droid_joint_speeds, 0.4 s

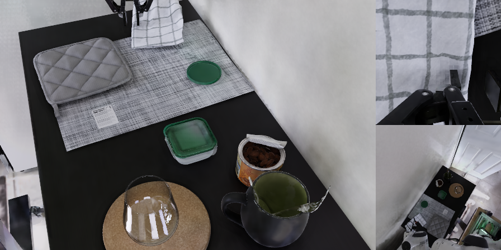R joints 7 45 23 -100 -25 139 -33, 574 307 29, -3 0 -100, -97 25 2, 27. Camera 403 -628 621, 23 64 -73, 94 -34 0

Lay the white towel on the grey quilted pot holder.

[0.00, -0.01, 0.00, 0.00, 0.01, 0.00, -0.02, 0.68]
